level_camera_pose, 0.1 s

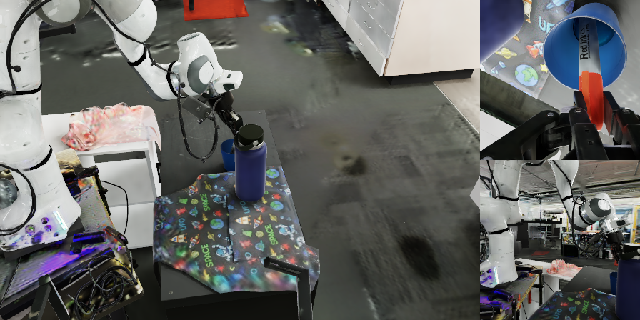R -12 840 1084, 37 93 -5, -49 24 84, 20. Camera 952, 0 66 75, 100 1 0
R497710521537593495451524584020

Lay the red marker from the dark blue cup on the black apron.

R497702522537593495451524584000
